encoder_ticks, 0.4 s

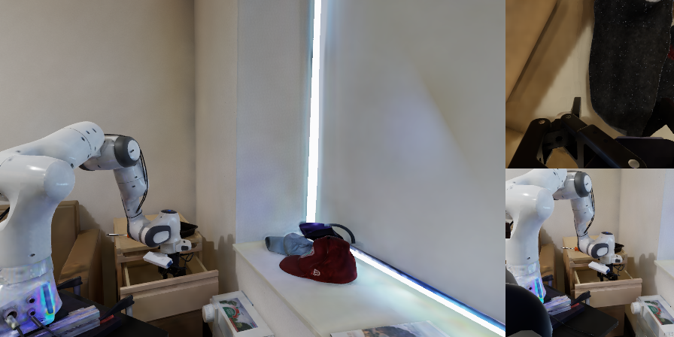R joints 19 69 -8 -94 31 165 -11, 611 87 -161, 7 1 -100, 8 100 2, 86. Camera -380 -812 525, 88 45 -12, 46 -89 2
2265,2834,1955,978,2400,3923,1924,86

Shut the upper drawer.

2267,2832,1957,967,2423,3945,1892,90
